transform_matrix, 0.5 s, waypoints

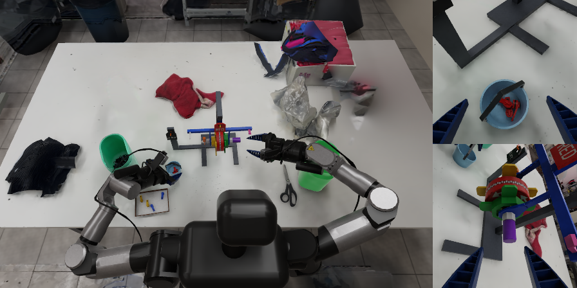R 454 -100 171, 41 82 -40, 67 3 74, 51. L 395 255 65, 56 -52 -65, -66 -75 3, 101. Camera -125 43 1157, 51 0 -86, -1 -100 -1
right matrix: -0.622 0.669 0.408 0.454 0.568 0.027 0.822 -0.100 0.539 0.743 -0.397 0.171; gripper: 0.051
left matrix: 0.502 -0.661 0.558 0.395 -0.410 -0.750 -0.519 0.255 0.762 0.032 -0.647 0.065; gripper: 0.101

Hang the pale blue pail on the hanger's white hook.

right matrix: -0.621 0.669 0.408 0.454 0.569 0.027 0.822 -0.100 0.539 0.743 -0.397 0.171; gripper: 0.050
left matrix: 0.482 -0.661 0.575 0.389 -0.424 -0.751 -0.507 0.263 0.767 0.001 -0.642 0.062; gripper: 0.102
